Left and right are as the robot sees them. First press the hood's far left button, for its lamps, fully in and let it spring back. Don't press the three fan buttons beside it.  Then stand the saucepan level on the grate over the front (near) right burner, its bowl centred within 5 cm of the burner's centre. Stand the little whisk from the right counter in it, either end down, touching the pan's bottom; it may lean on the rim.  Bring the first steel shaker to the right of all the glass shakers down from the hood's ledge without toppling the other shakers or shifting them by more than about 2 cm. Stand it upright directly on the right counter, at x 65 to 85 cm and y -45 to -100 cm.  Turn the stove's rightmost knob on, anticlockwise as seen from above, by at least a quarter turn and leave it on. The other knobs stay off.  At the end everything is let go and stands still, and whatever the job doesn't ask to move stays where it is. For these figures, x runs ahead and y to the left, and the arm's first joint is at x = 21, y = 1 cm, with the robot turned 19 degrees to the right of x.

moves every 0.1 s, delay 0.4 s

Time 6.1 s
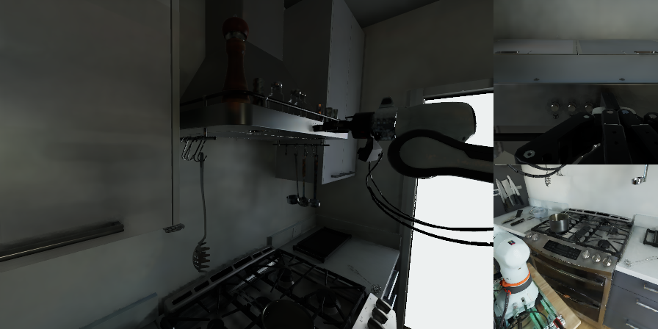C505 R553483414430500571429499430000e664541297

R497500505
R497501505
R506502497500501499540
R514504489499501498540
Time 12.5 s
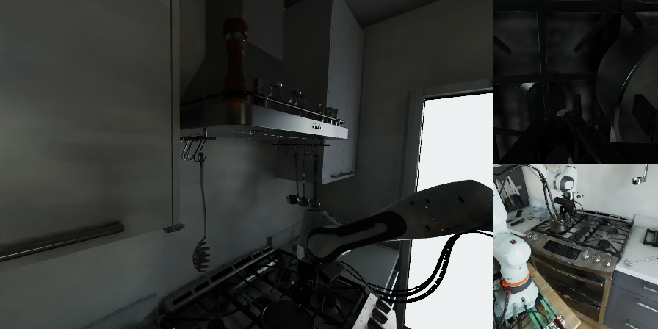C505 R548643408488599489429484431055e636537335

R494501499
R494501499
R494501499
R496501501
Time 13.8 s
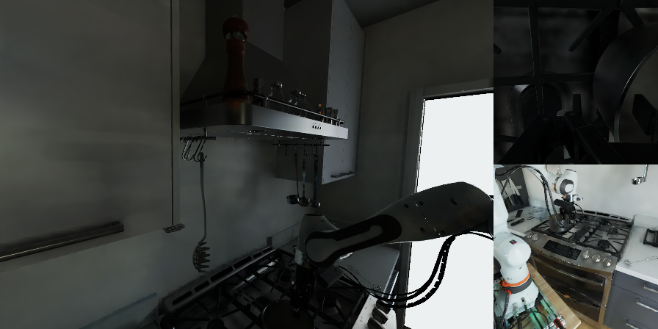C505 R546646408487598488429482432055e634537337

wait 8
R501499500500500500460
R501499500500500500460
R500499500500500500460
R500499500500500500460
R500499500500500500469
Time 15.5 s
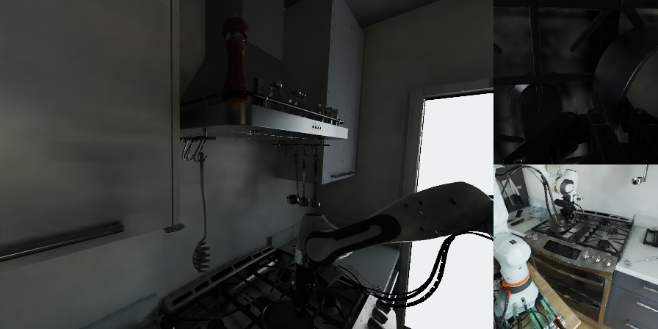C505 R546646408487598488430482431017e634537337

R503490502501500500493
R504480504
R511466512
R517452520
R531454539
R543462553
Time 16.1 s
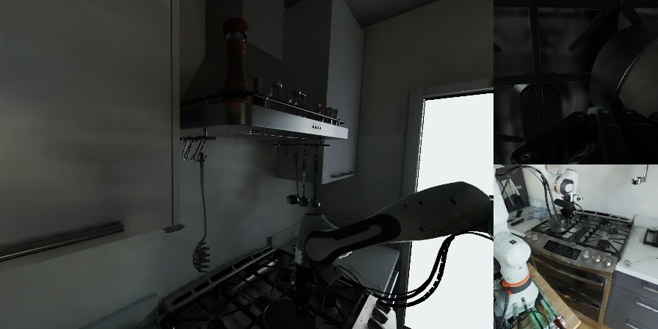C505 R546646408487598488429482431007e634537337

R552475562
R556484566
R555489567
R552491568
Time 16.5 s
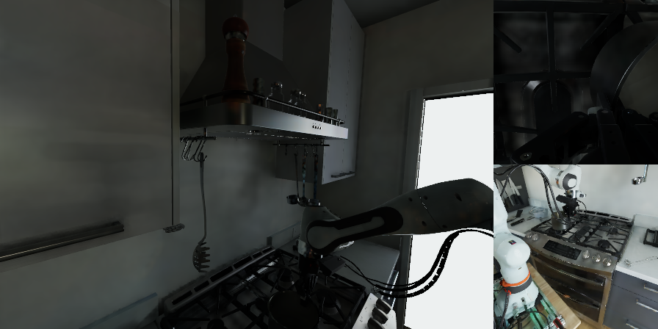C505 R550640411488598486429482432007e636537336

R549492569
R548492570
R548492571
R549491571
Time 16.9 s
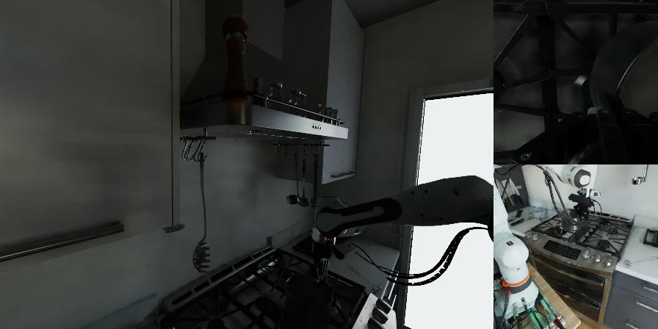C505 R571636431486598488429482432007e638537339

R548491571
R547491570
R541494564
R534496558
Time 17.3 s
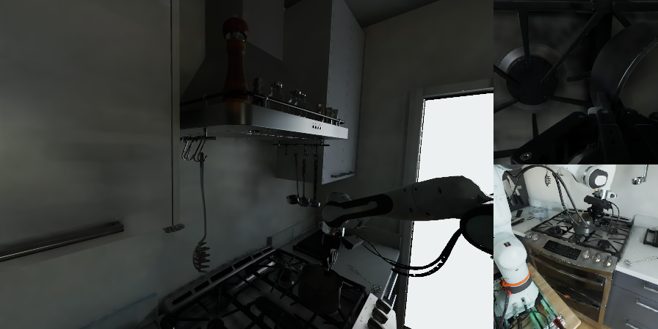C505 R588636449486598488429482432007e638540348

R523506547
R515514538
R506518528
R501518521
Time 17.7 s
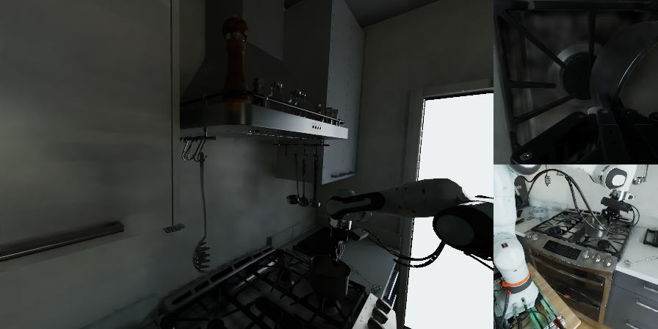C505 R606636467487598488429483432007e638544359

R497513516
R495508514
R494503512
R494504511
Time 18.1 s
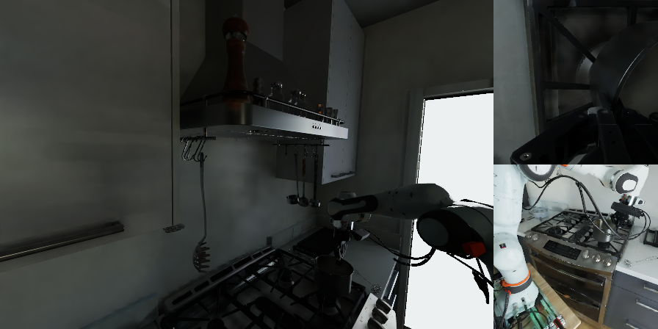C505 R613642475488598487429482432007e637549367

R494504510
R495504510
R495504509
R495504509
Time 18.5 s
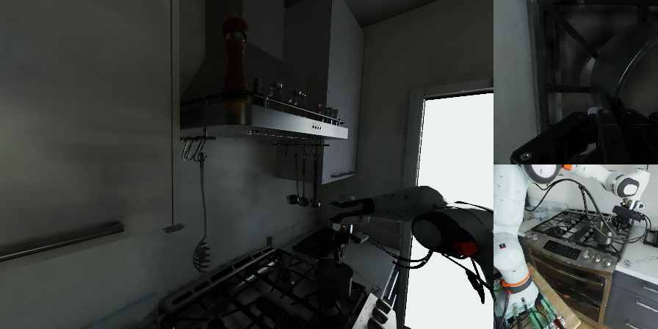C505 R614646477488598486430482431007e636551370

R495504509
R495504509
R495504508
R496504507
R498504505
R499504503
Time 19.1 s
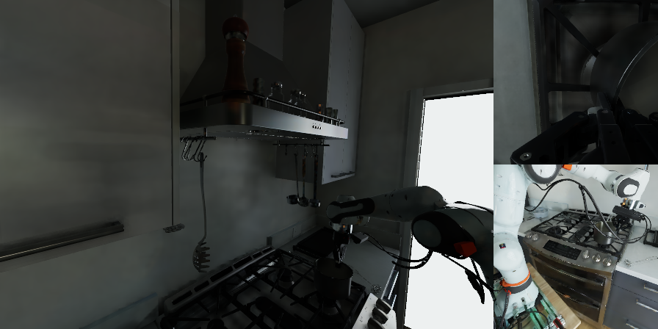C505 R613646477488598487430482431007e636551370

R499504502
R500504501
R500504500
R500504500
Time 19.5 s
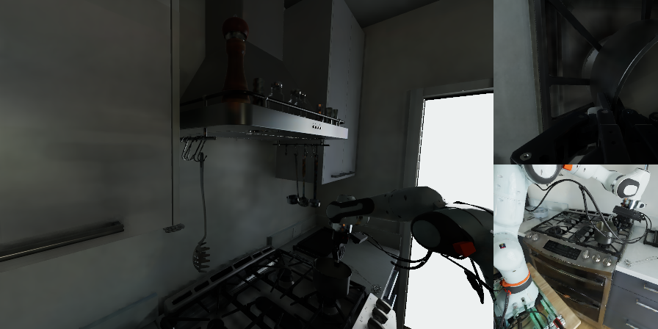C505 R613646479486598489430482431007e636551370

R500504500
R500504500499500499540
R500504500499500499540
R500504500499500499537
R500500499500500499527
R502482500500500499518
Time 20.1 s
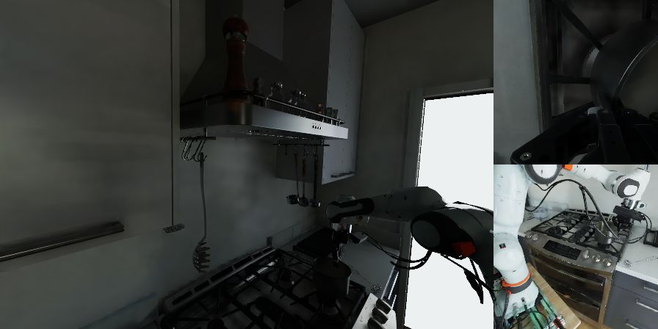C505 R612646479486598489430482431008e636551371

R504467501500500499509
R516452509500506498500
R528444515500512496500
R545458524501523494500
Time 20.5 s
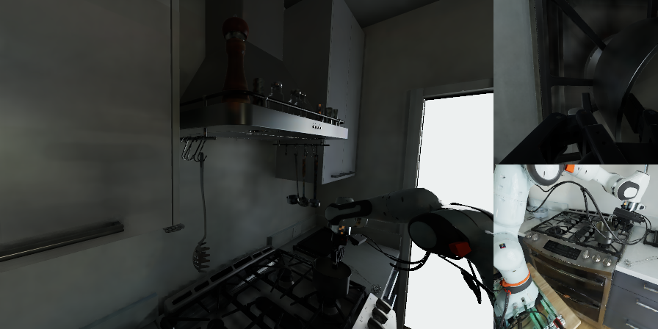C505 R612648480487598488430482431042e636552372

R556476532501531492500
R562495536501537490500
R564507540500539489500
R564520545500538489500
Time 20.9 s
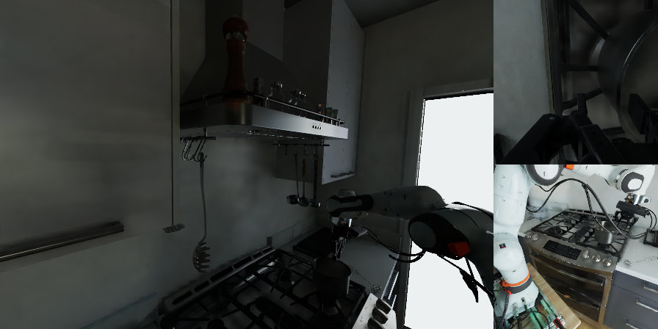C505 R615637485486599492426484435047e636553373

R565529549501536489500
R561544548501527491500
R557556546501519493500
R546558538500512496500
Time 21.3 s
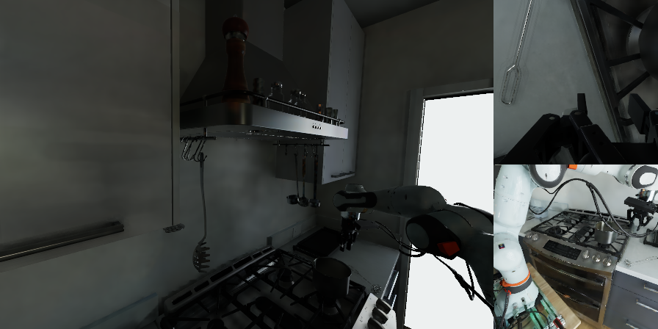C505 R632634495491600498407491463047e639556377

R537555533500508498500
R525540525500505499500
R517527520501504500500
R509511513
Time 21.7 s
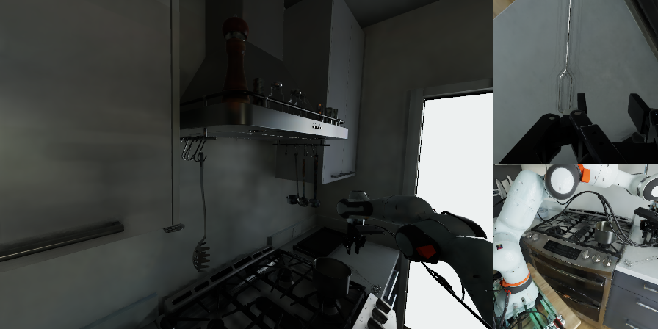C505 R650647507498600500401498487047e641567387

R504500508
R502494504
R502493502
R502494501
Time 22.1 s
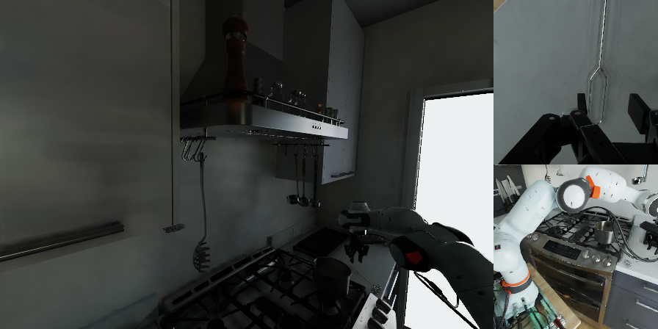C505 R658662514501600500400501491047e644578395

R502497499
R501498498
R500500497
R499500496
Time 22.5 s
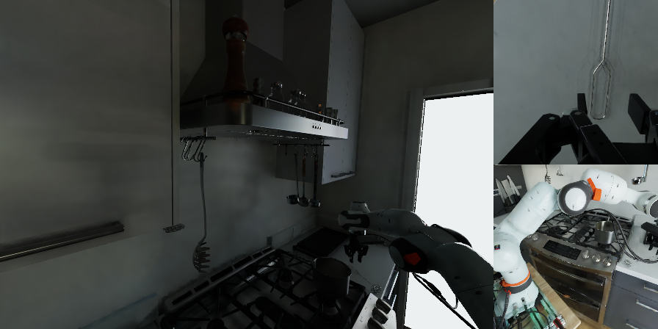C505 R658662516501600501400501491047e644580396

R499500497
R499499498
hold
hold
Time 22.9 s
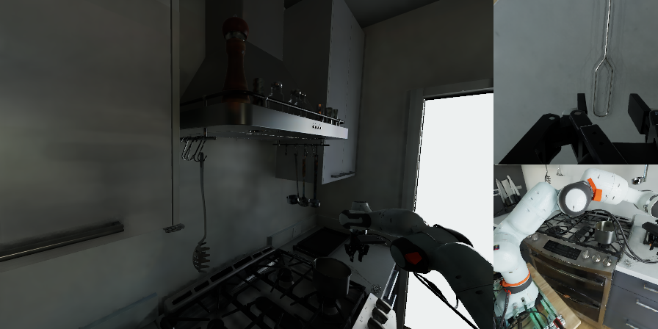C505 R659661516500600501400500493047e645580396

hold
hold
hold
R500509500
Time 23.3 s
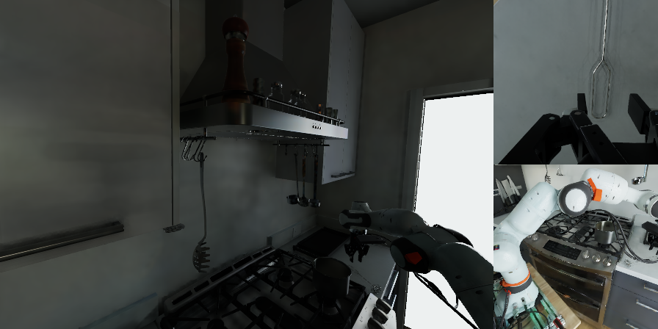C505 R659661516499600501400499493047e645580396

R498519501
R498527501500499499500
R497532502
R499532503
R500530503
R501523502
R501518502
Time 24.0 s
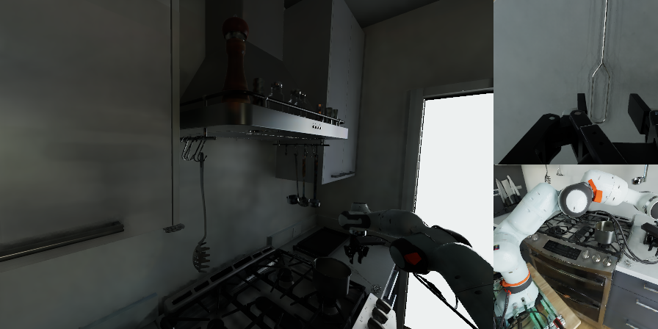C505 R658665515499600499400499493047e645581397

R500513502
R500511502
R500510501
R500511501
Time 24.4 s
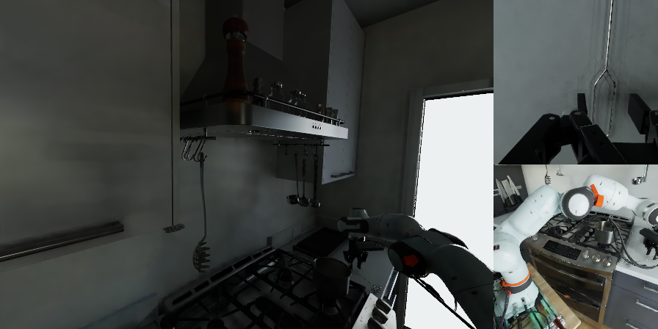C505 R658672515500600499400500492047e645584398

R500509501
R500508501
R500506502
R500506502
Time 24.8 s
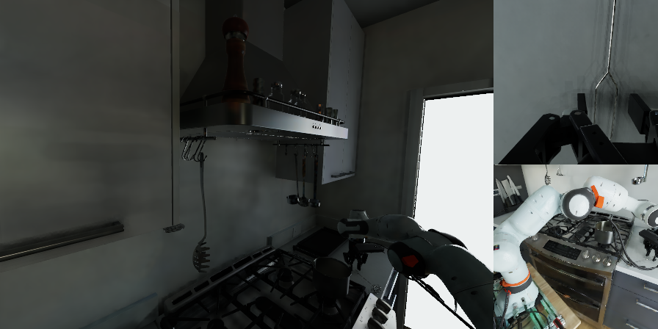C505 R658674515500600499400500492047e645584398

R500505502
R500505502
R500505501
R499503500
hold
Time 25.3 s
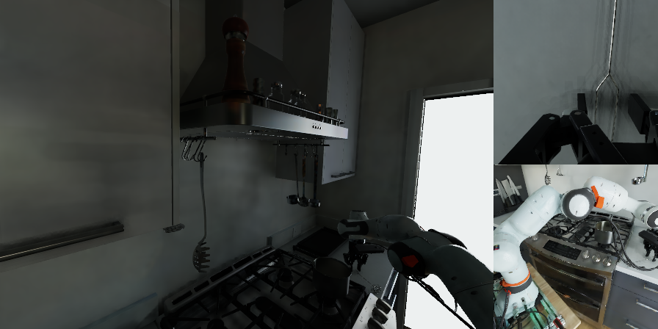C505 R658675515500600499400500493047e645584398

R499501498
R500501498
R500501497
R500501497499499500460
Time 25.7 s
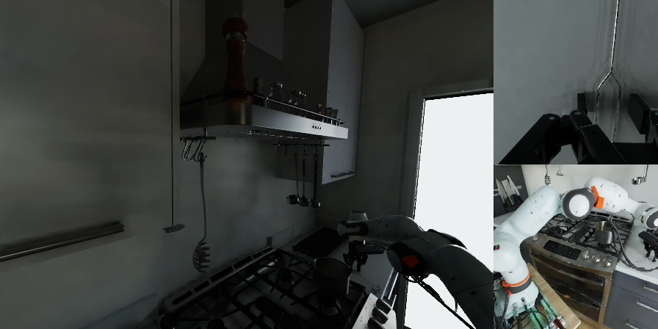C505 R658676516500600501400500493047e644584398

R500501497499499500460
R501502497499499500460
R503503497499499500467
R502503497499499500477
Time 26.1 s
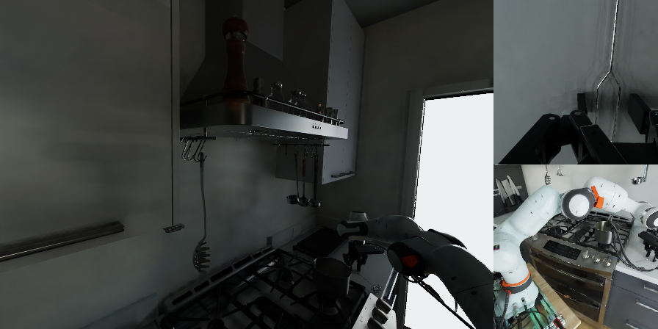C505 R658676516500600501400500493047e644584398

R501503498499500500479
R501503498499500500479
R501503498499500500479
R501503498
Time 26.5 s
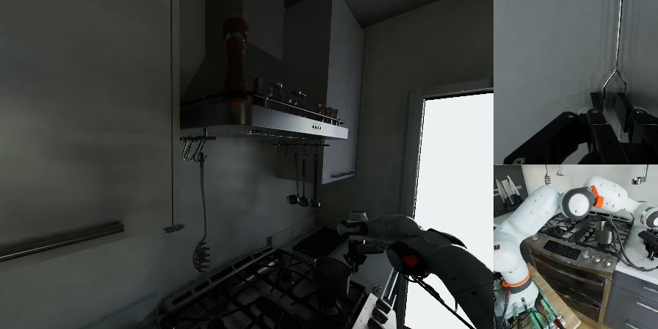C505 R658675516500600501400500492022e644584398

R501503498
R501491498
R501478498
R495453494503497504490
R490429491507494508490
R479411485514489515490
R470403478519484521490
R464404471522481525490
R463408465523480526490
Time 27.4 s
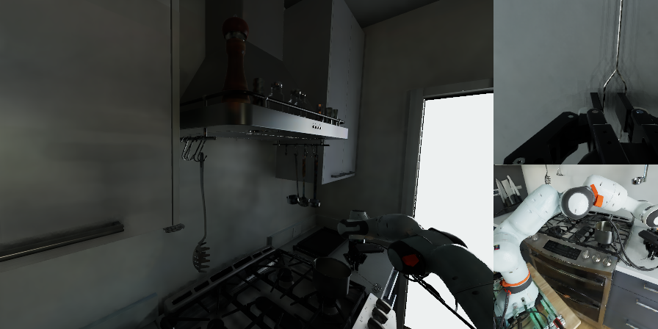C505 R657672516499600502400500490022e644581396

R465411464524480526490
R466412465525480526490
R467413467526480525490
R468413469527481524490
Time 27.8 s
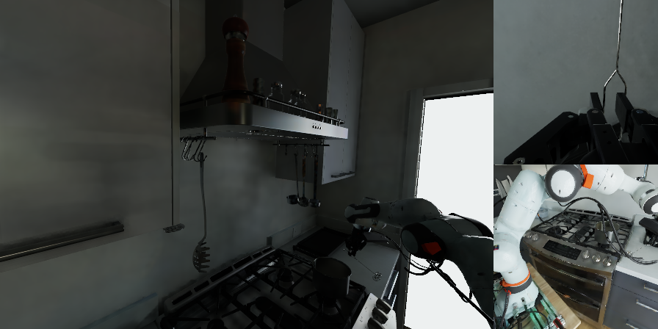C505 R649648514479596518405484474022e646563384

R467416468527481524490
R465419466526480524490
R464423462526479524490
R464427460526479524490
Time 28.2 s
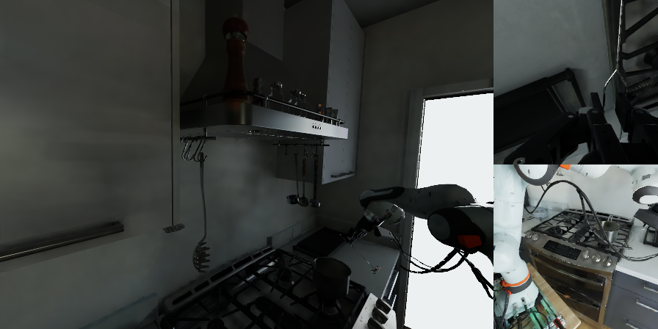C505 R638624505450580533419469450022e651549368

R463433457527480524490
R462437454527480525490
R461439452527480525490
R462440451527480525490
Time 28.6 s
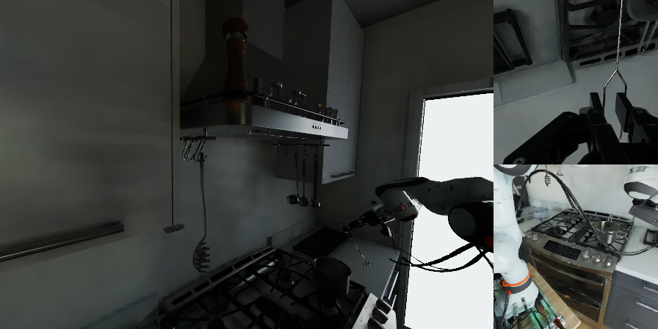C505 R627604495425555538439467428021e652542356

R464447452527481524490
R465453454527482524490
R472480461523485520490
R478504469519488517490
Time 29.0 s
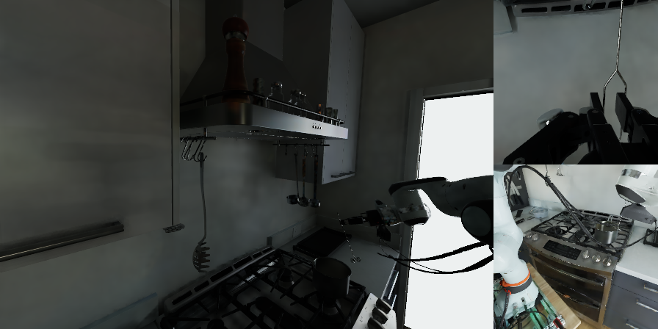C505 R615589482408525530464475410021e652539349

R488527482514492512490
R495541493509495508490
R501547502506497505490
R503548506505498504490
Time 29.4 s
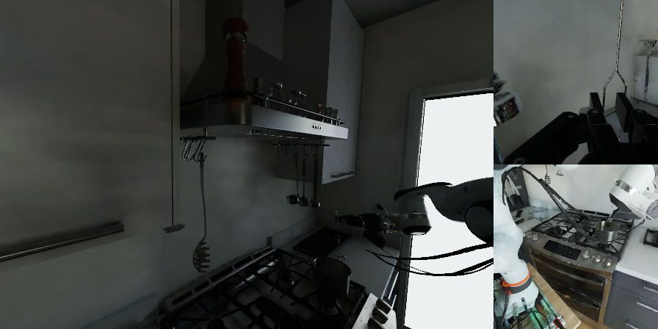C505 R603582468401499516484490402021e652539348

R503544508505498503490
R503540508504498503490
R503530508504498503490
R503522508504498503490
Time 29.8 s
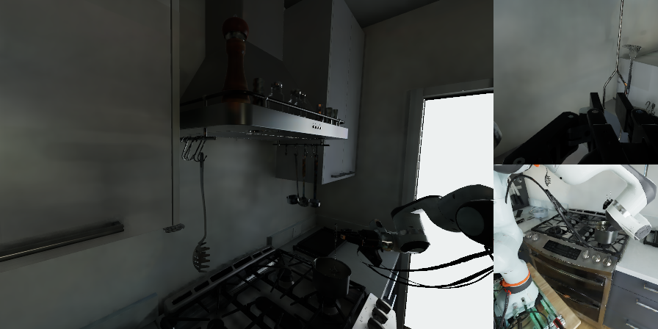C505 R600599463401492512488496401021e653541354

R503511508504497502490
R503503509504497502490
R504503510504498501490
R504506510503498500490
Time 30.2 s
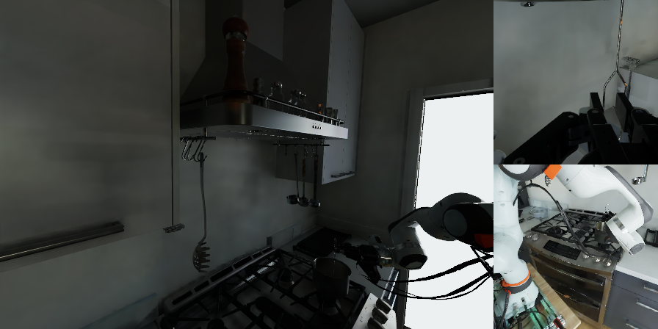C505 R600615463401491512488496401021e654545363

R504506510503498500490
R504506511502498500490
R504506511
R504506511
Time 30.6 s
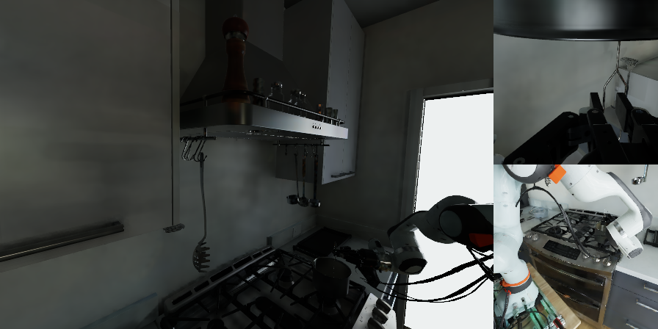C505 R600618462401489512488497401021e655547365

R504506511
R504506511
R504506511
R504506511
R504506511502498499521
R504506511502498499521
R504506511502498499521
R504502511503498500512
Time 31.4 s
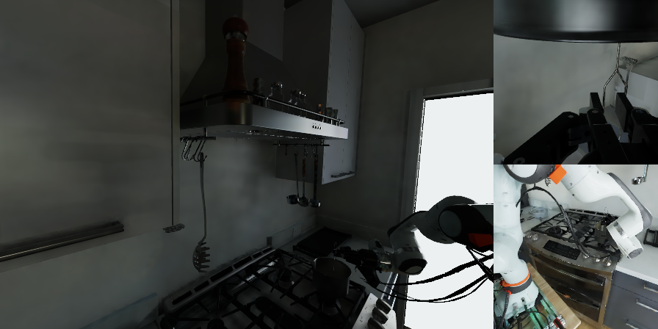C505 R600618462401489511489498401021e655547366

R504496511503498500500
R503491509503498500500
R503489505
R502490501
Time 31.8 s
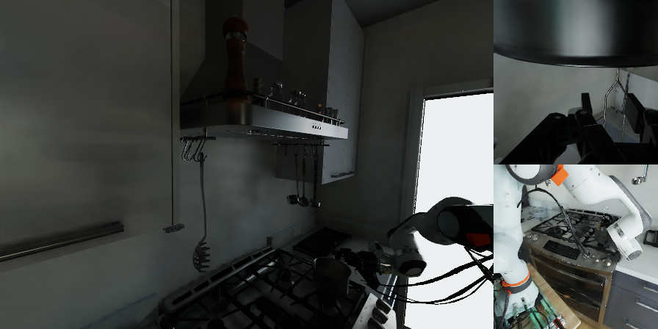C505 R600621462401489512489497401041e655548367

R501493498
R501497497
R500499497
R499500498
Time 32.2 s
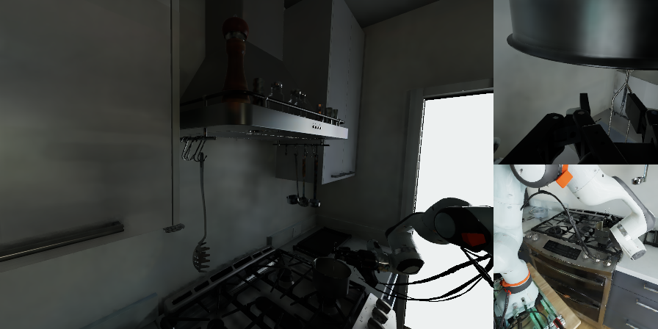C505 R601621465401489510490500401042e655550369

R499500498
R499500498
R509493497
R518485496
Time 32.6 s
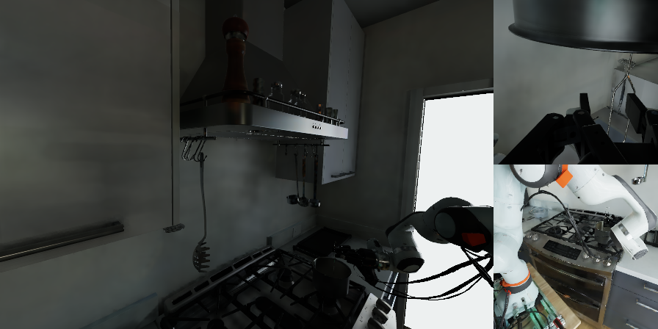C505 R601619465401489509491501400042e656550369

R527464494500502499500
R531444491500504498500
R521423487500507497500
R507411481500509497500
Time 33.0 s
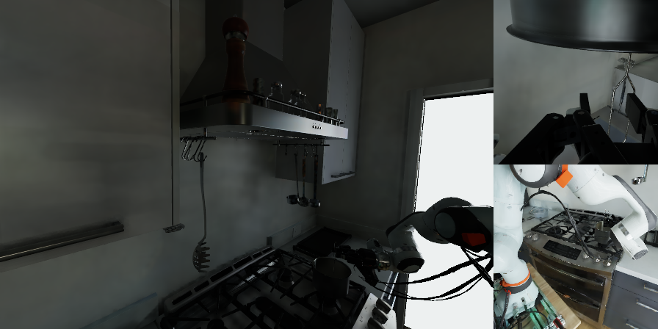C505 R602619465401488509491499400042e656549369

R495405477500510497500
R489406477500512497500
R487408478499514497500
R487410479499514497500
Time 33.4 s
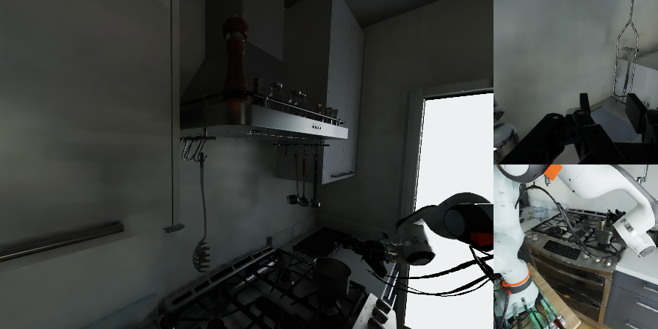C505 R610605464401488511489499401042e656545361

R487411480499514498500
R488412480499514499500
R489412481499514500500
R490412482499514500500
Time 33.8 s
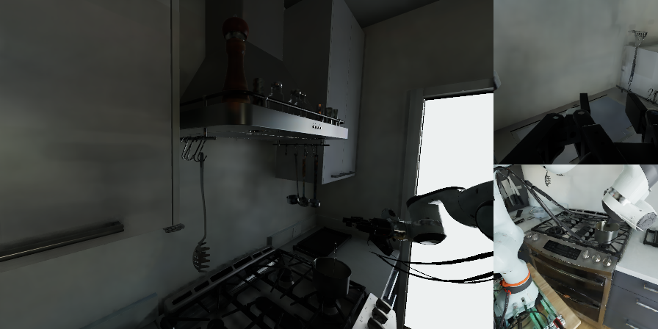C505 R608577459402491518482500402042e652537339

R491412483499514500500
R491410485499513500500
R491407486499513501500
R491407488500512500500
